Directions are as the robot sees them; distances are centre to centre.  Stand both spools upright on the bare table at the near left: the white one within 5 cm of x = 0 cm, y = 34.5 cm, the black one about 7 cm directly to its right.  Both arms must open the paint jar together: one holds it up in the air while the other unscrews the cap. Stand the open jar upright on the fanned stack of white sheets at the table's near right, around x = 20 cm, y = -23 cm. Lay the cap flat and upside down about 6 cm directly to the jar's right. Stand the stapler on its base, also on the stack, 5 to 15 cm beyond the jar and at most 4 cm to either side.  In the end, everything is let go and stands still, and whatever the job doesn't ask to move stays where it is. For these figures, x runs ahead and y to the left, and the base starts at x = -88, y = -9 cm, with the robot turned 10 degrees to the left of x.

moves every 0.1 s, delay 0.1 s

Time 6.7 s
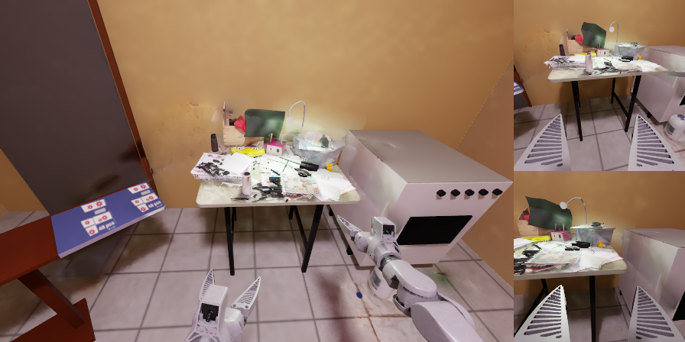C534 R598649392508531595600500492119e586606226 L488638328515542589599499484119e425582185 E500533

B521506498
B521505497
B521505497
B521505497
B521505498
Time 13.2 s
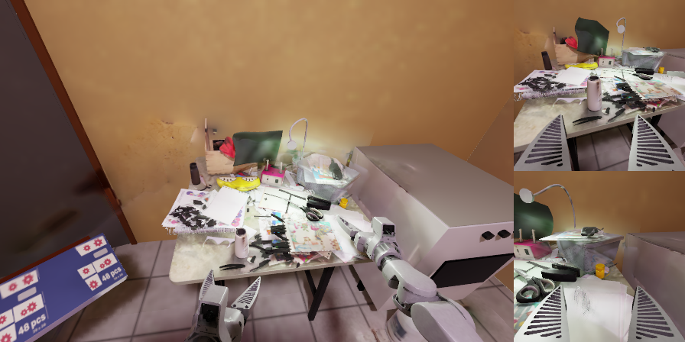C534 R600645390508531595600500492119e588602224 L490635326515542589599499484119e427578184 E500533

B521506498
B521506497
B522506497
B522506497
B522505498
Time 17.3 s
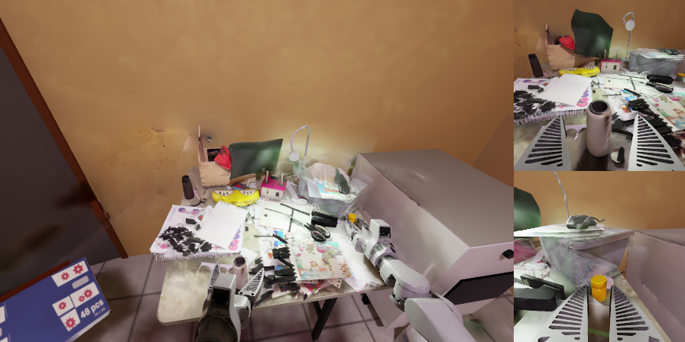C534 R599657398505531595600501494038e584607235 L489642337513542590599499486119e429590193 E500533

R499501504 L499502503
R499501503 L500502503
R499501503 L500502502
R498502503 L500502502
R498501503 L500503502
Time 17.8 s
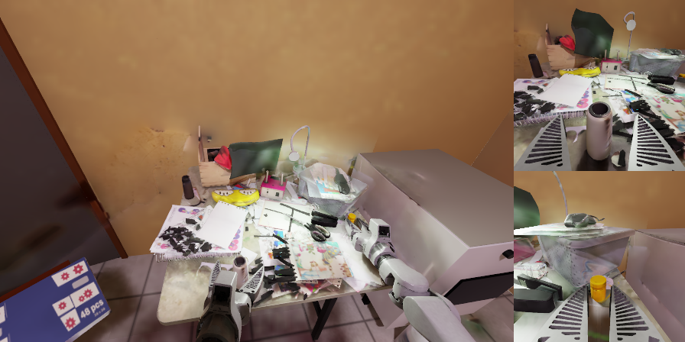C534 R600658400505531595600501494038e584607236 L489642339513542590599499486119e430591194 E500533

R498501503 L500503502
R499501503 L501503501
R499502503 L501502501
R498502503 L501502502
R498501503 L501502502
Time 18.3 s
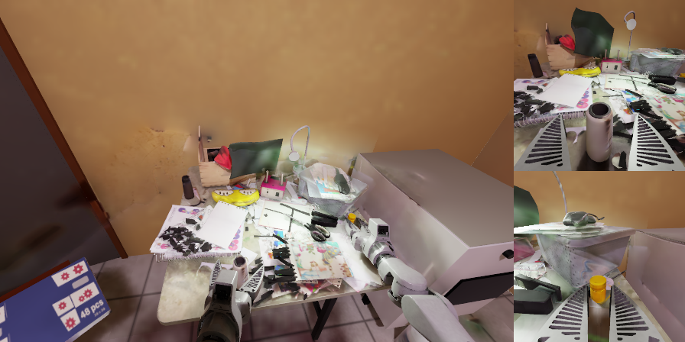C534 R600659401505531595600501494038e583607238 L489643340513542590599500486119e430592194 E500533

R498501502 L501503502
R499501502 L501503501500499500500
R498501502 L501502500
R498501501
hold
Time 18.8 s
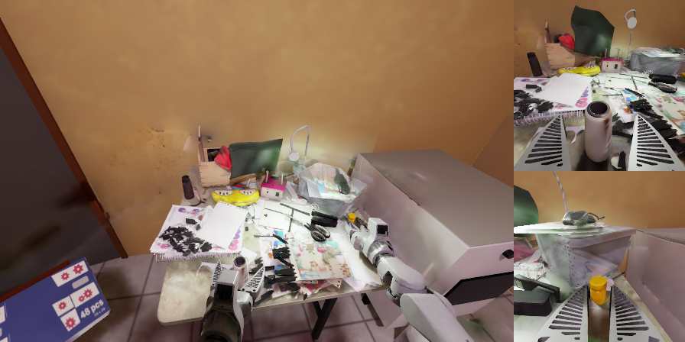C534 R600659401505531595600501494038e583607239 L490644340512543590599499487119e431592195 E500533

hold
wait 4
R500501500500500500461 L500500500500500500460
R500500500500500500461 L500500500500500500460
R501500499500500500474 L500500500500500500460
R501500500500500500474 L500500500500500500460
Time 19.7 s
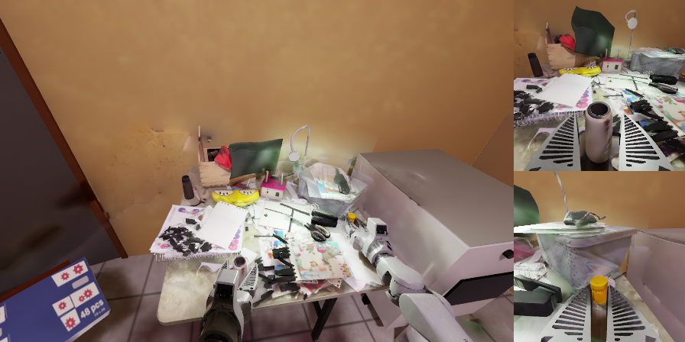C534 R599659402505531595600501495026e583607239 L490644340512542590599500487070e431593195 E500533

R500500500500500500474 L500500500500500500460
L500500500500500500460
L500500500500500500460
L500500500500500500460
hold
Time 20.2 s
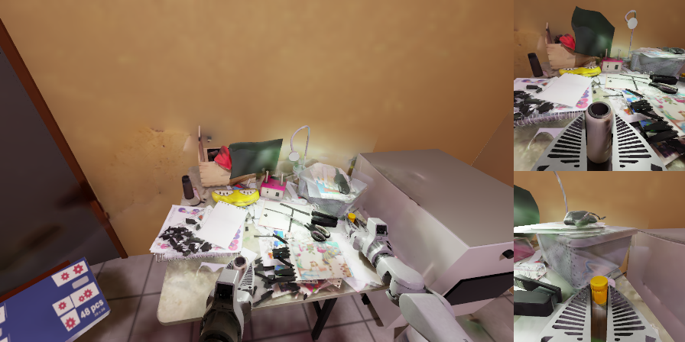C534 R599659402505531595600501495026e583607239 L490644340512542590599500487046e431592195 E500533

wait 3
R500496499 L500494500
R500492498 L500488499
R500488498 L500485499
R500488498 L499486498
R503489498 L499486498
R502489498 L500486498
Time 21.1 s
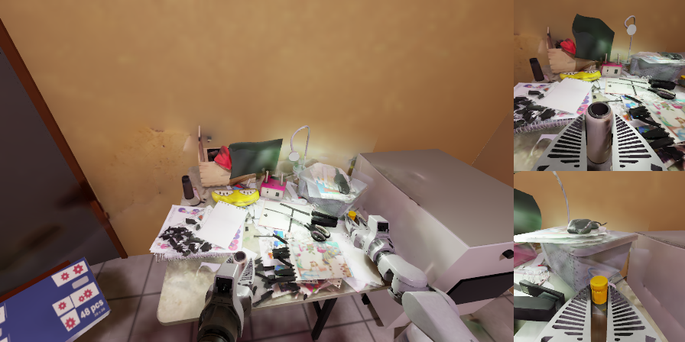C534 R598655401504531595600500495026e584607237 L490637340512542590599499487046e431592194 E500533

R502490498 L500488499
R502494499 L499494499
R502498499
R502499500
R502499500
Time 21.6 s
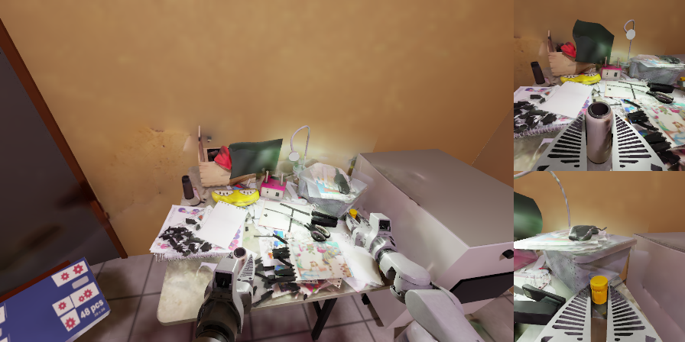C534 R598653401504531595600500495026e585607236 L490634340512542590599499487046e432592194 E500533

R502498500
R502498500
R502499500
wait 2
R499495496 L496500499
R498490493 L491500499500498500490
